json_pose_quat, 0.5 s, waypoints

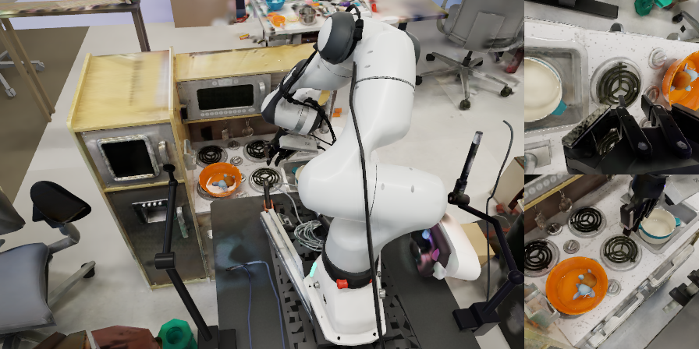R 559 96 169, -6 35 -93, -12 93 36, 30. Camera -404 236 1169, 67 -7 -74, -10 -99 0
{"arm": {"position": [0.559, 0.096, 0.169], "rotation": [0.016, 0.067, -0.981, -0.181], "gripper": 0.030}}

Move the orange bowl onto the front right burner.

{"arm": {"position": [0.565, 0.177, 0.167], "rotation": [0.016, 0.083, -0.962, -0.258], "gripper": 0.026}}
